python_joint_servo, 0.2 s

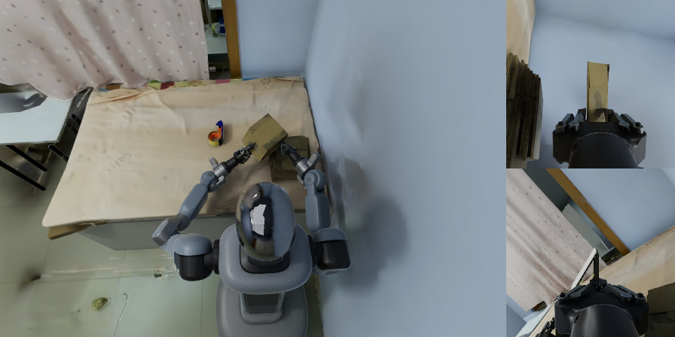R joints -56 83 33 106 51 -37 -8, 609 -116 220, 86 50 -7, 34 -66 -67, 3. L joints 32 -60 14 -70 -124 37 34, 589 -3 188, 46 -83 31, -10 30 95, 34. Camera -165 28 1300, 49 -1 -87, -5 -100 -1
right.servo_j([-0.981, 1.440, 0.577, 1.852, 0.893, -0.644, -0.133])
right.gripper.move(0.003)
left.servo_j([0.566, -1.050, 0.248, -1.219, -2.157, 0.652, 0.598])
left.gripper.move(0.034)

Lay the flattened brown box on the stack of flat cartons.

right.gripper.move(0.000)
left.servo_j([0.565, -1.050, 0.246, -1.218, -2.158, 0.648, 0.598])
